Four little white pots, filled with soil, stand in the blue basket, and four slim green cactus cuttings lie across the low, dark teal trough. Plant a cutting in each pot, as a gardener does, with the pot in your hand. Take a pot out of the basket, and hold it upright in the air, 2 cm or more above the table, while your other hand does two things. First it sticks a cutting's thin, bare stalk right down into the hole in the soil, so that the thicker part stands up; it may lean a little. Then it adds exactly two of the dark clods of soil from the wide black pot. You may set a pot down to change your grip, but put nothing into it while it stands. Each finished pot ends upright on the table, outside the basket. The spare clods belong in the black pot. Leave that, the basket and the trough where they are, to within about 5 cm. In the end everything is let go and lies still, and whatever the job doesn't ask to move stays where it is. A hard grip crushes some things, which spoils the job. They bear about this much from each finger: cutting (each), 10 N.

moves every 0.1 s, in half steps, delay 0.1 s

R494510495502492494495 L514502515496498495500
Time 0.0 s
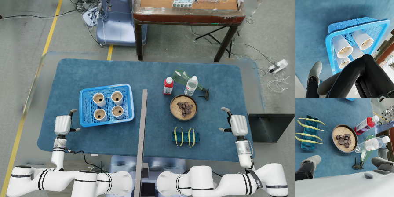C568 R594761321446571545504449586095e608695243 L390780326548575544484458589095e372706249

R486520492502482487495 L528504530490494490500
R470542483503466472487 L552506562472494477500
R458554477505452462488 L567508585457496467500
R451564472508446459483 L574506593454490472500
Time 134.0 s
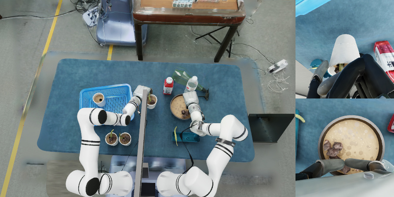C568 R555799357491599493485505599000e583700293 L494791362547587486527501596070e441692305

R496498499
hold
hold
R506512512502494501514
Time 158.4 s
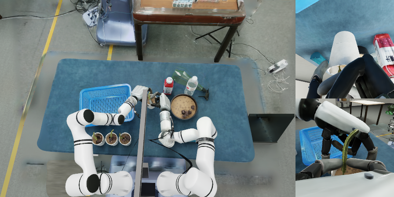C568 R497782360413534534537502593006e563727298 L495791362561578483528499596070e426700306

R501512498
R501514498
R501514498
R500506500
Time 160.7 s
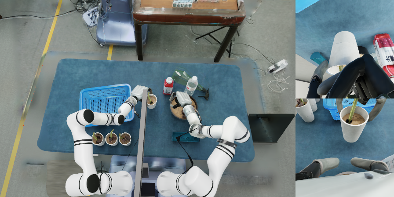C568 R532789356434575497493499600023e587701290 L495791362561578483528499596070e426700306

R608558477516448450510
R605558477523454445508
R586560480519464450507
R572568483516472454505
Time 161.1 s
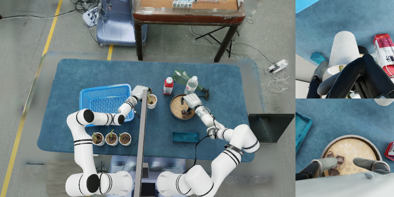C568 R553800352468594490459495591031e595704282 L495791362561578483528499596070e426700306

R544552490508482471500
R529538491502488484500
R511516498500494493500
R502506497
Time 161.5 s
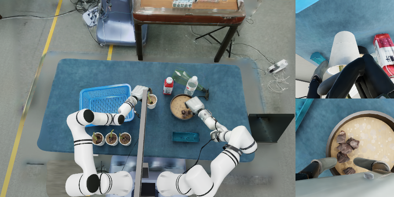C568 R562810350488599493447500585032e595708282 L495791362561578483528499596070e426700306

hold
hold
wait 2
R498506499
R498512499
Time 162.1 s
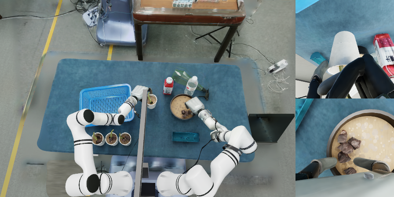C568 R562810350488599492447500585032e595709282 L495791362561578483528499596070e426700306

R500516500
R503514500
R501514498
R500516500
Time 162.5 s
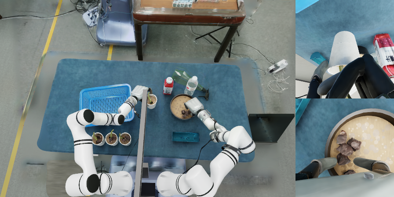C568 R561812350488599492447500585032e594711282 L495791362561578483528499596070e426700306

R500518500
R503510500
R502510501
R499512504
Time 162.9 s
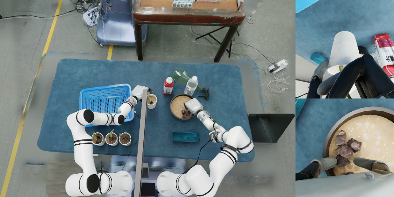C568 R561815351488599493447500585032e593713282 L495791362561578483528499596070e426700306

R498514503
R500500500500500500500
R500500500
hold
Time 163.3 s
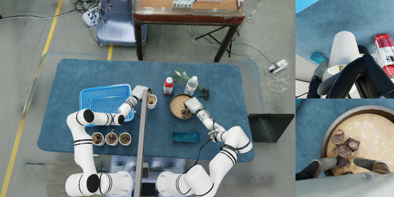C568 R561815352487599494447499585032e593715283 L495791362561578483528499596070e426700306

hold
hold
hold
R502484501
R504468505502502501500
